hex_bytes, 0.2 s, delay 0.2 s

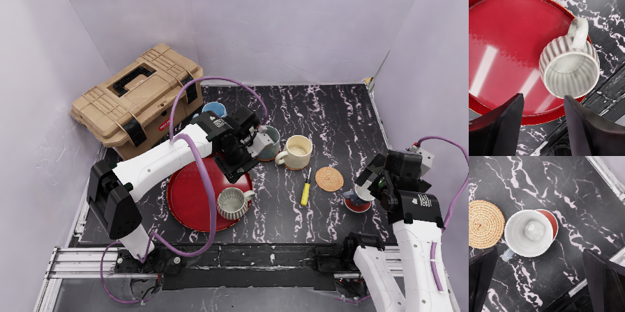R 403 688 297, 46 69 55, 75 3 -66, 90. L -27 687 348, 23 96 13, 53 -1 -85, 42. Camera 852, -2 86 51, 100 3 0

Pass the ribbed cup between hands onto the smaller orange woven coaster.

82174A7D995B8206B10158A98A08B58076BD88C8A4
